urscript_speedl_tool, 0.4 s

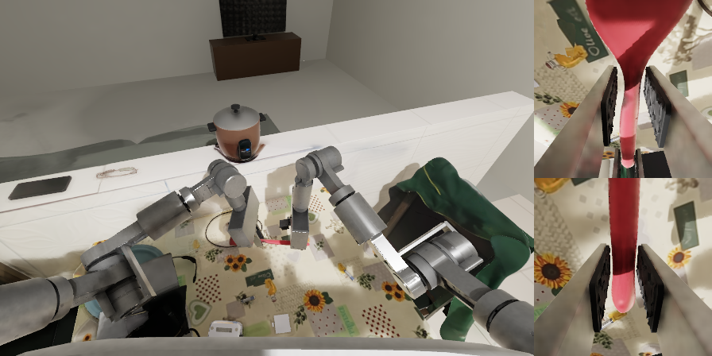R 86 715 463, -1 100 1, 8 -1 100, 18. L -33 721 475, 29 96 -2, 10 -1 100, 19. Base. Camera 850, -1 68 73, 100 1 0

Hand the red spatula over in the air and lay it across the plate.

speedl(in_tool([0.003, 0.001, -0.002, 0.00, 0.01, -0.01]), a=5) # right
rq_move(133) # right
speedl(in_tool([0.000, 0.000, 0.000, 0.00, 0.00, 0.00]), a=5) # left
rq_move(255) # left
set_base([0.000, 0.000, 0.000])
